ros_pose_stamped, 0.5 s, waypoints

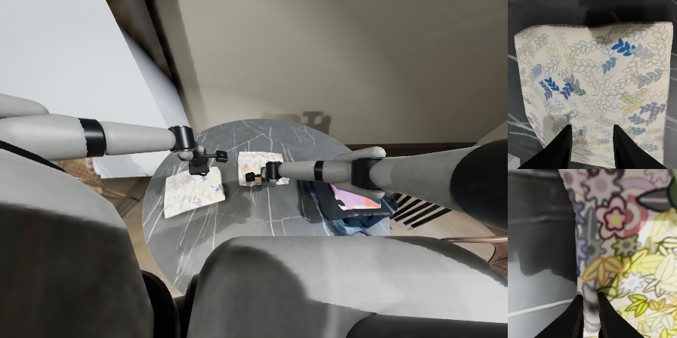R 545 -5 20, 36 3 -93, 93 6 36, 9. L 476 275 177, 26 6 -96, -94 -23 -26, 29. Base. Camera 63 61 620, 69 0 -72, 0 -100 0
right_pose: {position: {x: 0.5454, y: -0.0052, z: 0.0202}, orientation: {x: 0.671, y: 0.718, z: 0.135, w: 0.124}}
right_gripper: {position: 0.0094}
left_pose: {position: {x: 0.4763, y: 0.2752, z: 0.1773}, orientation: {x: -0.779, y: 0.613, z: -0.083, w: 0.105}}
left_gripper: {position: 0.0292}
base: {forward: 0.0000, left: 0.0000, turn_left: 0.000}

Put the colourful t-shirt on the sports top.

right_pose: {position: {x: 0.5374, y: -0.0031, z: 0.0282}, orientation: {x: 0.673, y: 0.718, z: 0.129, w: 0.124}}
right_gripper: {position: 0.0000}
left_pose: {position: {x: 0.4762, y: 0.2749, z: 0.1776}, orientation: {x: -0.776, y: 0.617, z: -0.084, w: 0.100}}
left_gripper: {position: 0.0300}
